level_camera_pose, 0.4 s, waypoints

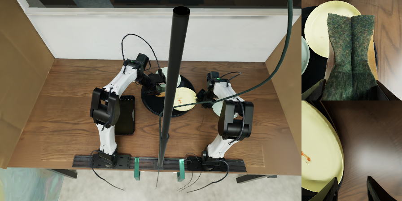R 285 866 513, -16 98 14, 72 22 -66, 31. L 40 768 544, 66 75 -4, -3 -2 -100, 49. Camera 959, 0 85 53, 100 0 0
R571717378484598514572522434031 L510692386566575496497498400049

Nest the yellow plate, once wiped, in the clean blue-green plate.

R568715381486598515573520435032 L510692386566575497498498400044
